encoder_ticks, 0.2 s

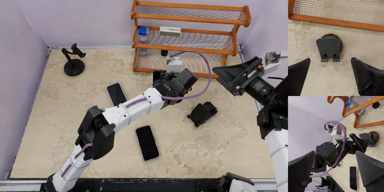R joints -19 63 47 8 -52 54, 339 -256 316, 83 56 -9, 21 -45 -87, 92. L joints -54 138 124 -35 -42 -38, 427 -114 119, 82 1 -57, 1 -100 0, 92. Camera -2 -17 802, 48 2 -88, 0 -100 -2
1837,2767,2587,2144,1456,2664,92,1437,3623,3461,1649,1567,1612,92

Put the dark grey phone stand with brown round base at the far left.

1837,2767,2587,2144,1456,2664,92,1441,3642,3471,1626,1564,1593,92
